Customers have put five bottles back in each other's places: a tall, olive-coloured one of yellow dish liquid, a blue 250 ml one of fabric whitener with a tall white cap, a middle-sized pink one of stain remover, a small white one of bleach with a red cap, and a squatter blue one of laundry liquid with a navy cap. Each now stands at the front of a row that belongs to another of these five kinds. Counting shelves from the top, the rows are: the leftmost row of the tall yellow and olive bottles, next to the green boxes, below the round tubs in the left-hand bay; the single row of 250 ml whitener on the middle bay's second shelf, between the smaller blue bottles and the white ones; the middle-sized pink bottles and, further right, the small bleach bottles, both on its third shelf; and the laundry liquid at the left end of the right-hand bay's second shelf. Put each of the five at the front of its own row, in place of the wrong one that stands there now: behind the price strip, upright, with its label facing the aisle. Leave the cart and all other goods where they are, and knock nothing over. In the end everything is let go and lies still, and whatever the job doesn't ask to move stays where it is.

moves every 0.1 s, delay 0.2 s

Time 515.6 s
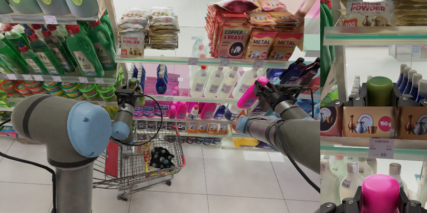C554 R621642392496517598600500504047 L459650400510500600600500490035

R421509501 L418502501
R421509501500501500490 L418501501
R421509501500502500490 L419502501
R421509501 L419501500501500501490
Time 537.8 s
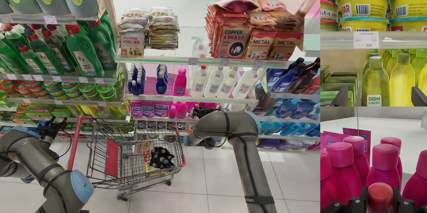C554 R572746426480528594598500521035 L313747405509503600600500491087

R500500429
R509500436
R518499450
R539500470500506500490
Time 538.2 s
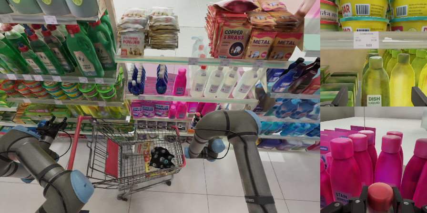C554 R571745403480528594598500521035 L313747405509503600600500491087

R553500481500511500490
R572501493500515500490
R579501497500515500490
R582501500500515500490
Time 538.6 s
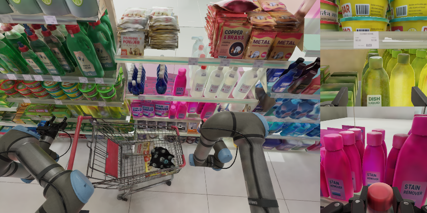C554 R588745394490527596599500511035 L313747405509503600600500491087

R579500501500514500490
R565499511500512500490
R551498521500509500490
R529499542500505500490
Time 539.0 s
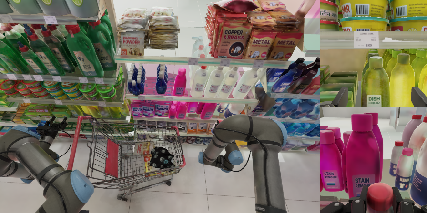C554 R617745393507528596600500493035 L313747405509503600600500491087

R518499555
R506499566
R502502564
R499503555
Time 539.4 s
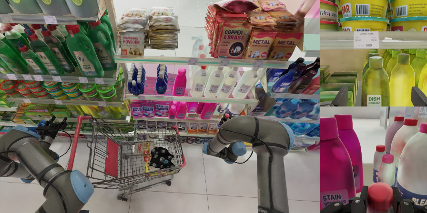C554 R626744414511527596599500488035 L313747405509503600600500491087

R500503546
R500504531
R500503524
R499508510
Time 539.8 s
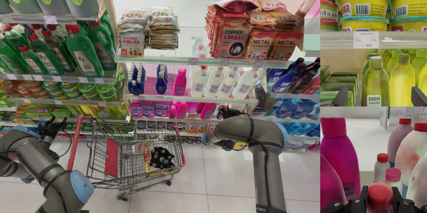C554 R627744430511527596599500488035 L313747405509503600600500491087

R499511504
R499516498
R500516499
R500516499
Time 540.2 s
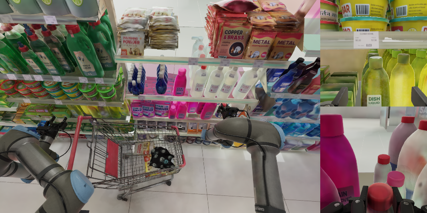C554 R627746432511527596599500488035 L313747405509503600600500491087

R500515499
R500510499
R500506499
R500502499
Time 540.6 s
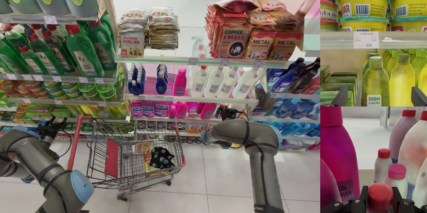C554 R627751432511527596599500488035 L313747405509503600600500491087

R500502499
R500502499
R500502499
hold
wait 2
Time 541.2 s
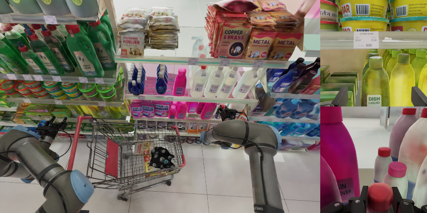C554 R627751432511527595599500488035 L313747405509503600600500491087

hold
R500501499500500500521
R500500499500500500521
R500500499500500500521
R500500500500500500514
